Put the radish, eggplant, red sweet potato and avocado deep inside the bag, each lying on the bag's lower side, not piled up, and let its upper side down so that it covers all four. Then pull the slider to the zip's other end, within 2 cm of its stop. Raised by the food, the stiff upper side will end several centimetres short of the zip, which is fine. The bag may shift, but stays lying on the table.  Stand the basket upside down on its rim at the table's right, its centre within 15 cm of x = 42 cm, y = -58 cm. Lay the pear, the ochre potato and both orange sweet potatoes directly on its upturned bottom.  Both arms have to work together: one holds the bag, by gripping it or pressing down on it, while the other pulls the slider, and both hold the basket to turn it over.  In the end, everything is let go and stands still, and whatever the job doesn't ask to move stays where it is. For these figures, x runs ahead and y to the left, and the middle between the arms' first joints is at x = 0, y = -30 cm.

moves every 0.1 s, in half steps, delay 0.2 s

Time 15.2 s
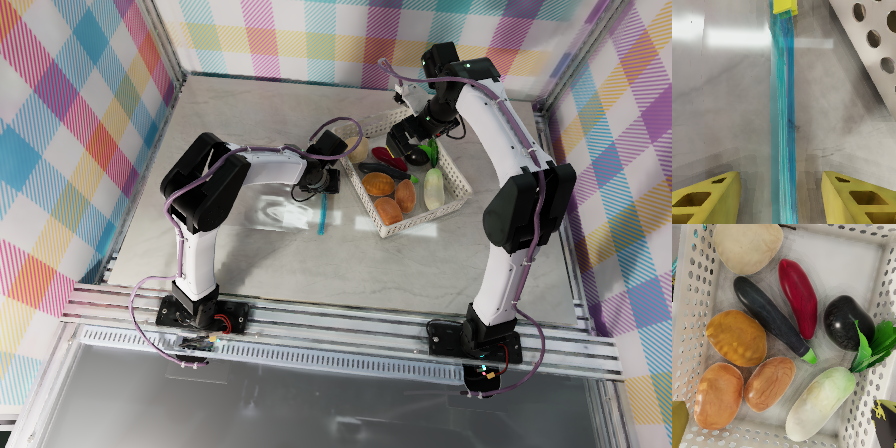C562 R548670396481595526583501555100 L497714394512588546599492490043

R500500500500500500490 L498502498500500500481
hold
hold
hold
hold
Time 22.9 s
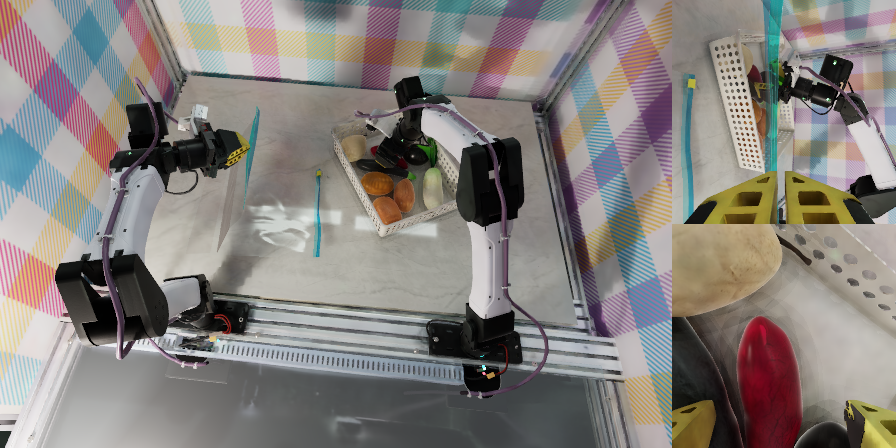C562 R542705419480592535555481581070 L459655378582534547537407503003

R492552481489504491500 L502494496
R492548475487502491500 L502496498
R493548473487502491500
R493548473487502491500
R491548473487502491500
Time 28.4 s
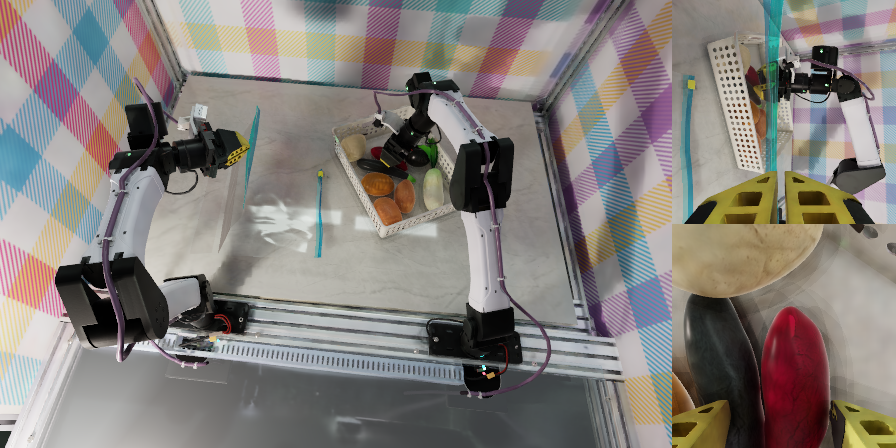C562 R541707415462592509553513584054 L459654378582533547537407502003

R487498529521510492500
R488502517515508492500
R487504509509506493500
R488506503505504493500
R490508499503504494500
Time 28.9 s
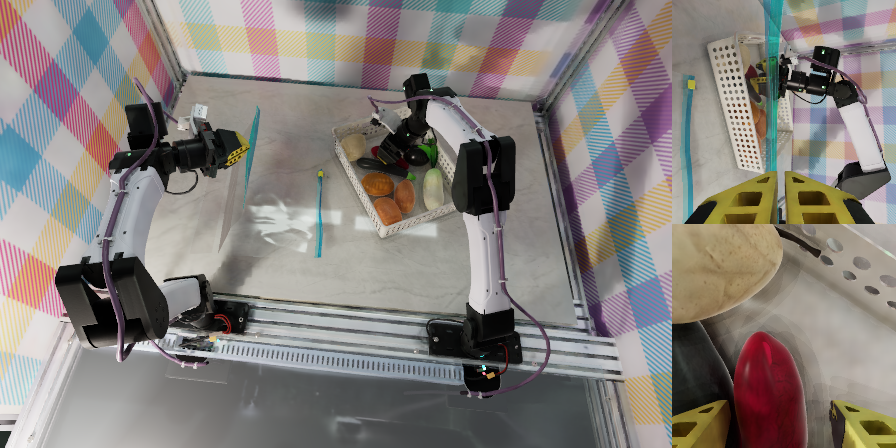C562 R540708420464591520556504583053 L459654378582533547537407502003

R492508499503504494500
R494506499503504494500
R494506497501504494500
R496506496501504494500
R496506496501504494500
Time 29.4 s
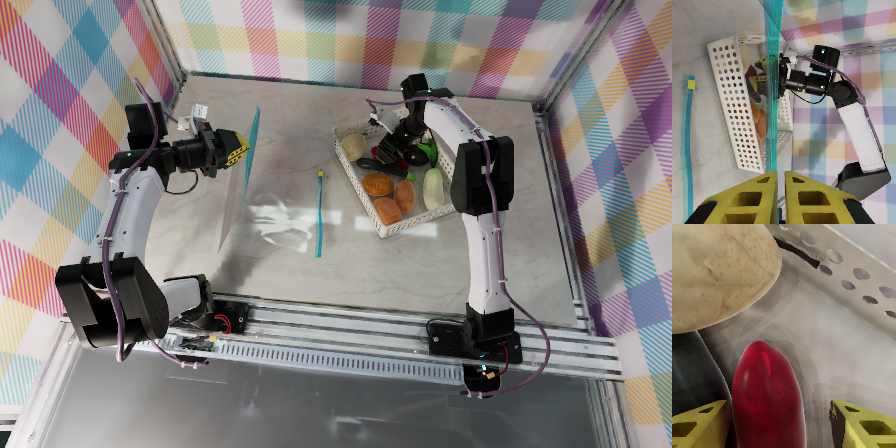C562 R540708420465591521556502583053 L459654378582533547537407502003

R496506496501504494500
R496506496501504494500
R496506496501504494500
R495506494502504496500
R497504492
R497504492
R497504490
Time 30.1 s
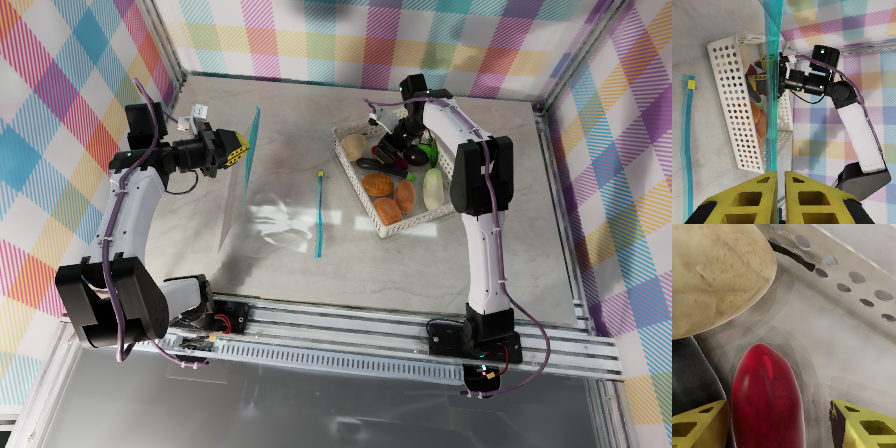C562 R539709421466591523557501582053 L459654378582533547537407502003

R495502490
R500502496
R504502500498504496500
R504506504498504496500
R505508508498506496500
R503512510500506496500
R501516510498506496500
R499520510498506496500
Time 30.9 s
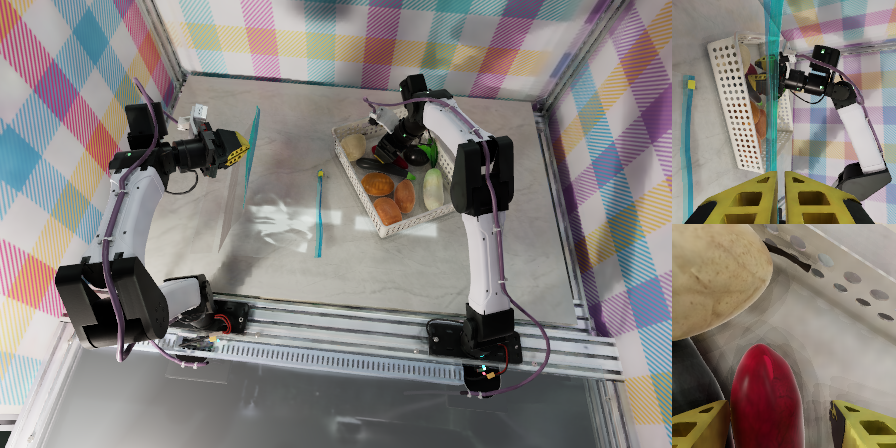C562 R539709421466591523558501581053 L459654378582533547537407502003

R499524510500504496500
R499522506498504496500
R499520506
R501520506
R501520506
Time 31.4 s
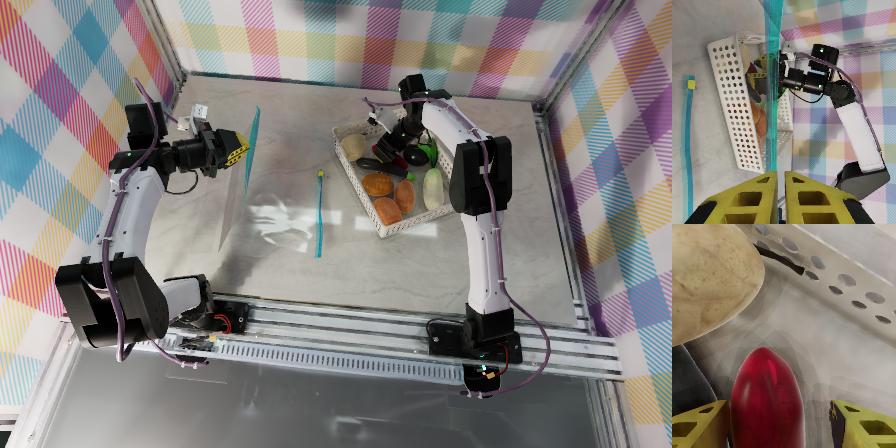C562 R539710422467591524559501580053 L459654378582533547537407502003

R500520504
R500520504
R500520504
R500518504
R500518504
R500518504
R500518504
R500520504
R500518504
R500518502
R500516500
R500516500
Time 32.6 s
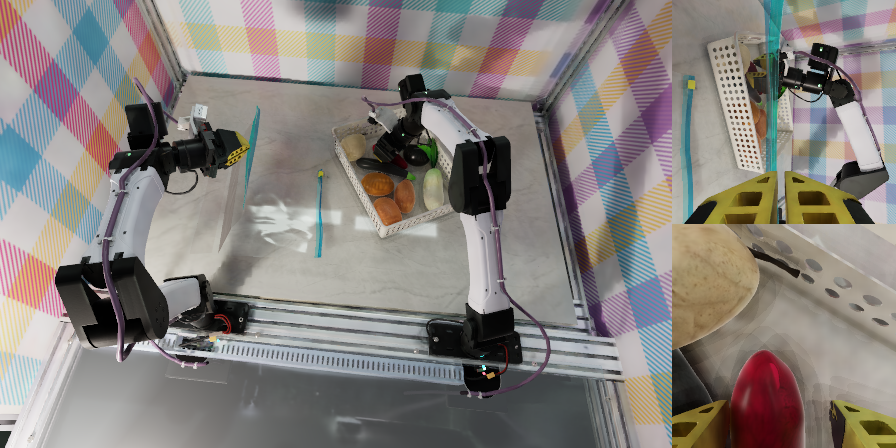C562 R539710423467591524560501580053 L459654378582533547537407502003

R500516500
R502516502500500496491
R504516504500500496491
R505516506500500496495
R509514505
R509512505
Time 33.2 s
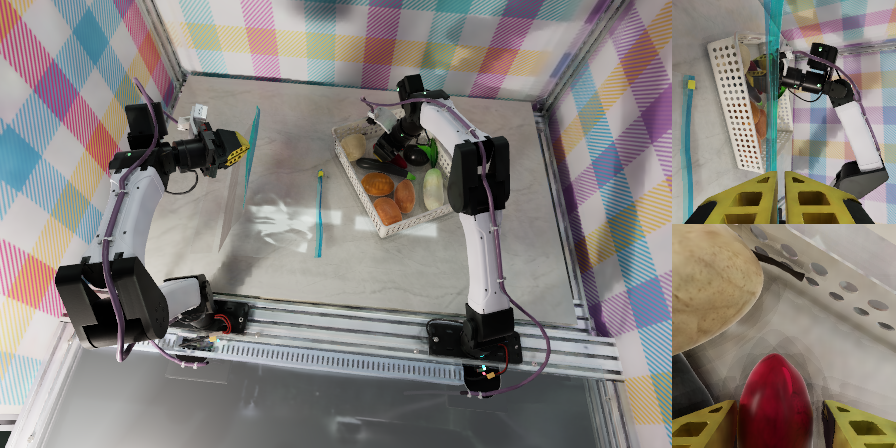C562 R538710423467591524560501580045 L459654378582533547537407502003

R508512503
R508512503
R508512503
R508512503
R508512503
R508512503
R508512503
R508512503
R508512503
R508512503500500496460
R508510501498500496460
R508508499498500498464
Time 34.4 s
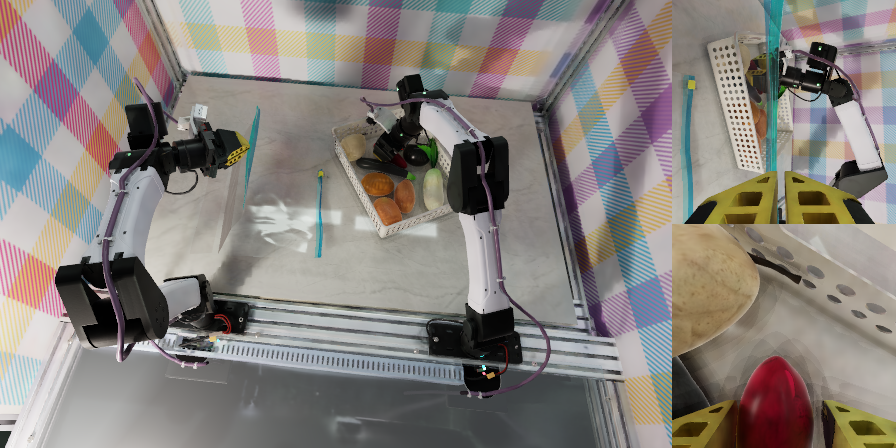C562 R538711423467591524560501580037 L459654378582533547537407502003

R508506499500500498464
R508506499500500498464
R508508499
R508508499
R514492497
R519474492
R521442484500502500490
R524408476
R503364466505506508490
R481320454509510513490
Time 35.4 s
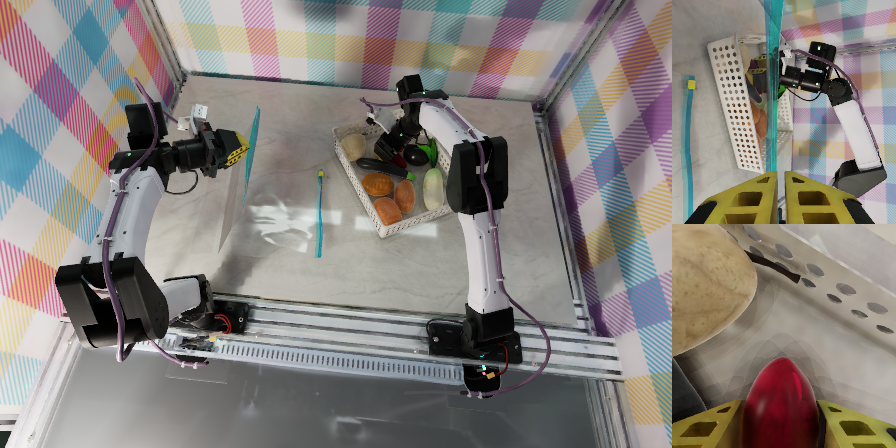C562 R539711423467592523560501580037 L459654378582533547537407502003

R443304447512518523490
R408310439511524531490
R378360421499530534490
R367408414490534537490
R369438414484538540490
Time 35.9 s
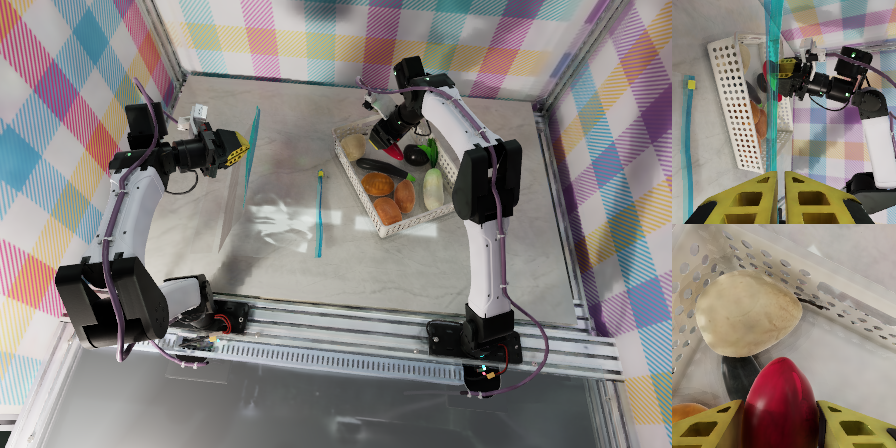C562 R528688414463589528567504574037 L459654378582533547537407502003

R374440422486542542490
R376426424488544543490
R373420416486542546490
R373430410484540546490
R381432411484542546490
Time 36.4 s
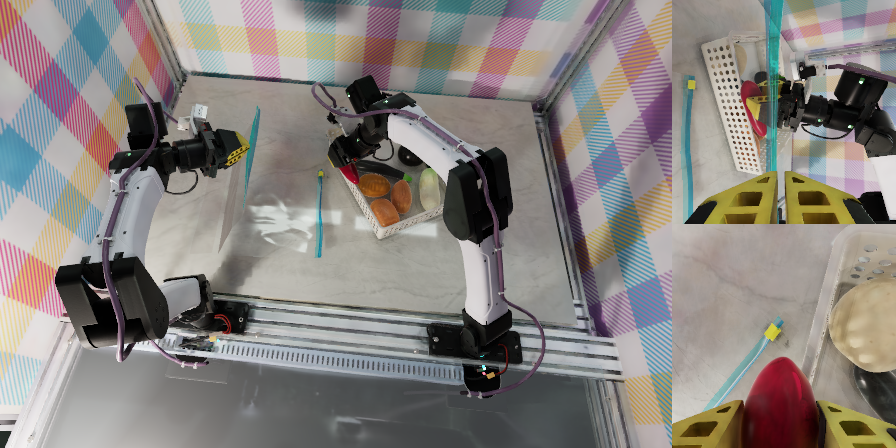C562 R502690394457588521578525557037 L459654378582533547537407502003

R384440421487544548490
R383448429488544547490
R381462437492544547490
R382472443495544549490
R384482447495544549490
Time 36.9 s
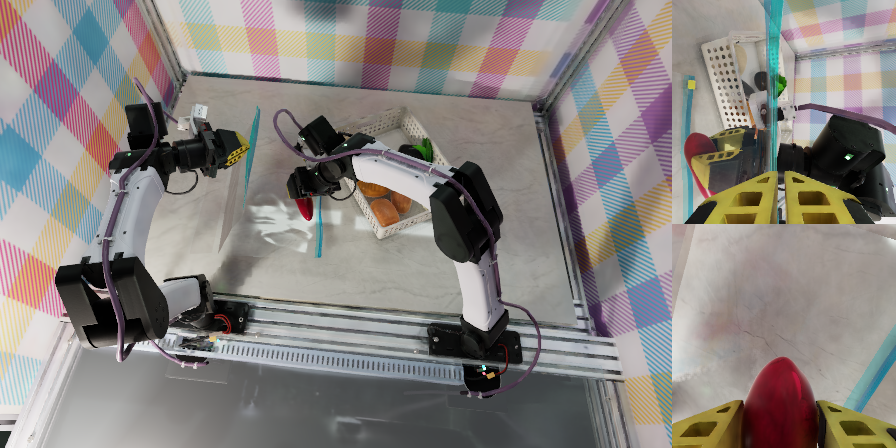C562 R479697372448584516583544534037 L459654378582533547537407502003

R385490451495544551490
R392496482498536544490
R402512509499528534490
R425512535503520526490
R436490546506514524490
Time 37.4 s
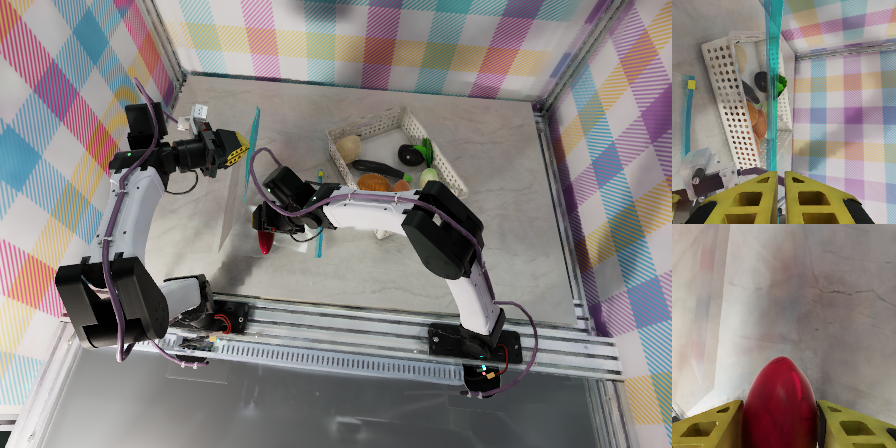C562 R459707357440577521580558515037 L459654378582533547537407502003

R452470543508510521490
R465476536508508515490
R475480529507506511490
R480482526507506509490
R486482523507504507490
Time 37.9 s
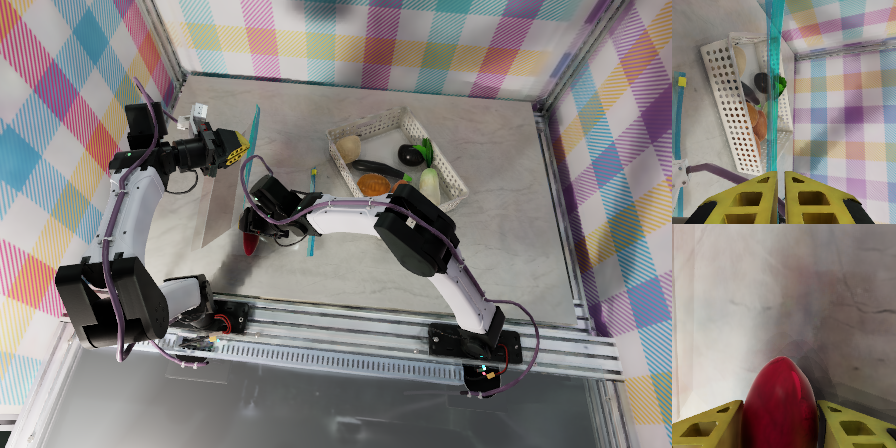C562 R451711361436573524576563512037 L459654378582533547538407500003

R490482521507504507490
R492482519507504507490 L502500496
R494482519507504507490 L502498496
R494482519507504507490 L502498496
R494482519507504505490 L504500496
R494482519507504505490 L504500496
R494484519505504506490 L504498496
R494482519505504506490 L502500496
R494484519505504506490 L502498496
R496482517507504505490 L502500496
R496482517507504505490 L504500496
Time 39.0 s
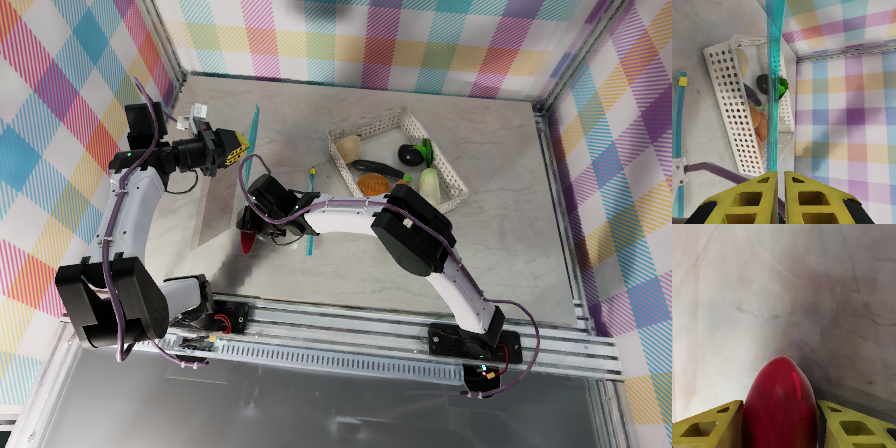C562 R450711362435572524576564512037 L459654379581534548538408501003

R496482517507504505490 L504500496
R496482517505504506490 L502498496
R496484517505504506490 L502498496
R496484517505504506490 L502500496
R496484517505504506490 L504500496
R496484517505504506490 L504498496
R496482517507504505490 L504498496
R495484515505504506490 L502498496
R497484512505502506490 L502500496
R497484510 L502500496
R499484508 L504500496
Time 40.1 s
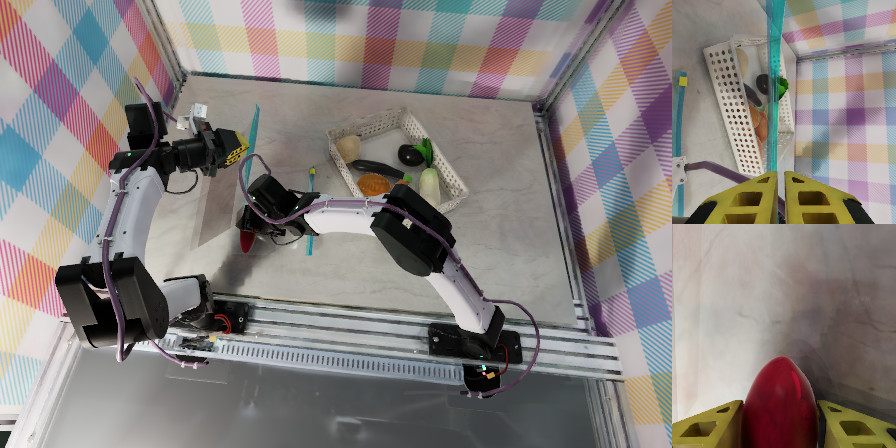C562 R450711363435571526576564511037 L459654379581534548538408501003

R499484506 L504498496
R499484506 L502498496
R498484504
R496478504 L492498497
R494470505 L482498496
R490466505 L472498497
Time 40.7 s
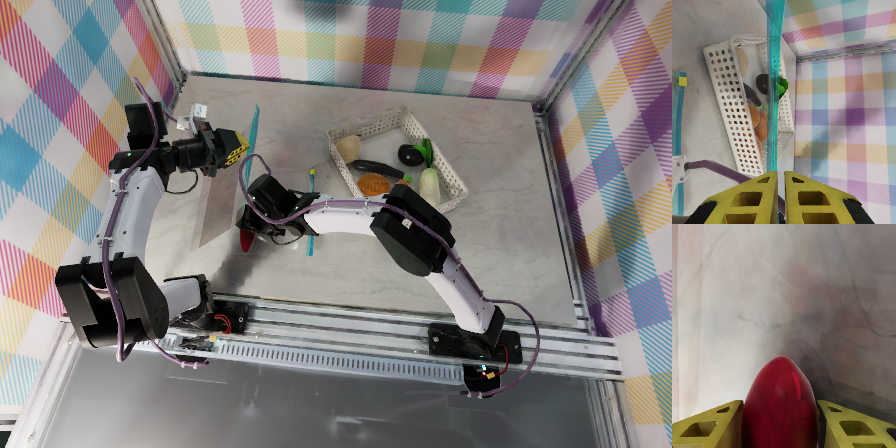C562 R450711363435571527576564511037 L459654378581534548538407501003

R486464505 L466498497
R480466506 L464496499
R480474502 L468492497
R486480497 L480486498506506503498
R487484493 L483486496508506503498
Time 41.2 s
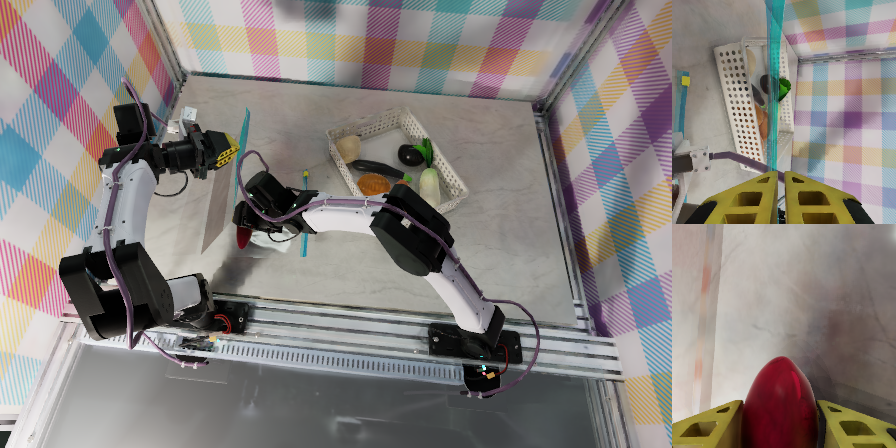C562 R447708365434570529574566512037 L452656379581534548536407506003

R487486489 L483486496508506501498
R485486489 L482486498508504501498
R487484489 L484486500506504501499
R489490489 L490486499506504501498
R489496489 L494484501506504501498
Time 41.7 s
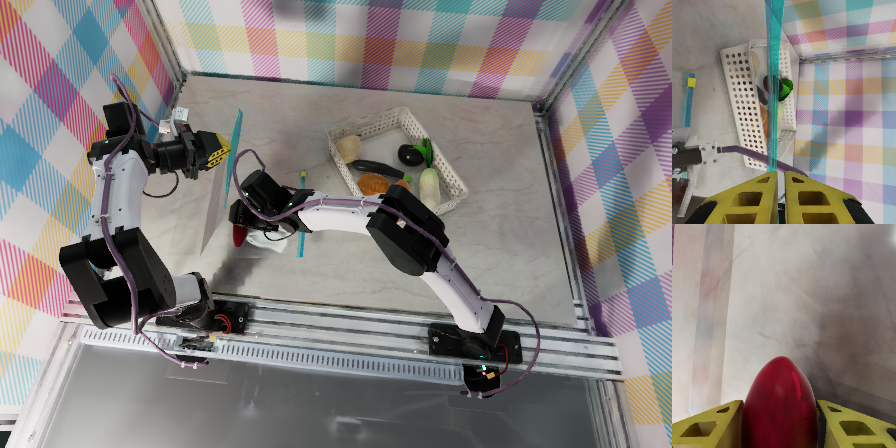C562 R445708365434569529575566512037 L449656378581534547536407505003

R489496489 L498486500506504499498
R491496487 L498486502506502499498
R494494484 L496486502
R494492484 L496488502
R494492484 L496488502
